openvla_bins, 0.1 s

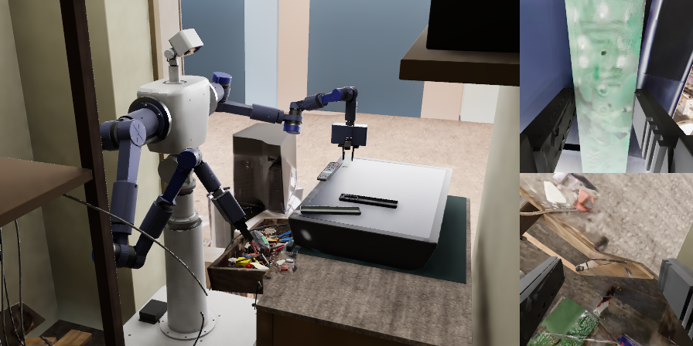R -37 186 1497, 55 83 8, 20 -4 -98, 52. L 382 -67 2204, 0 94 34, -96 -10 26, 30. Camera 813, 0 -94 -34

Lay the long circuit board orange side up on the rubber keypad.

130 126 129 128 128 128 156 128 126 127 128 128 128 58
